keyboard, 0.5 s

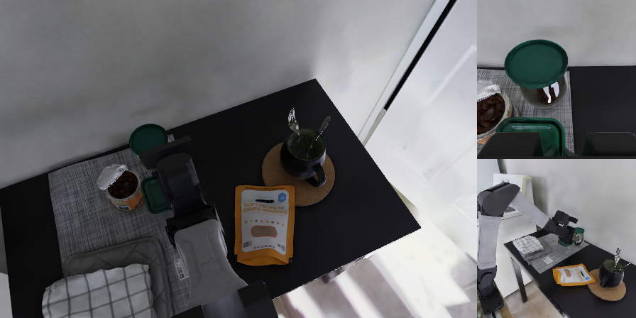R -129 698 312, -32 59 74, 92 0 39, 10. Camera 780, 0 88 48, 100 0 0

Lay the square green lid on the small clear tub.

> f1 s1 z13
